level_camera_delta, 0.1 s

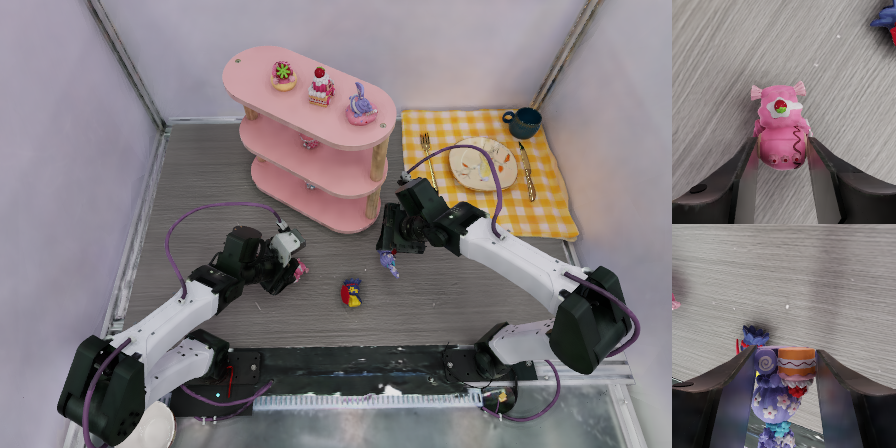R 111 830 420, -35 83 43, 93 36 8, 40. L -125 893 382, 60 66 45, 60 -1 -80, 35. Camera 955, -1 87 50, 100 1 0

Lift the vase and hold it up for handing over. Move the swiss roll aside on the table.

R500479498477504520460 L518503491504496499465
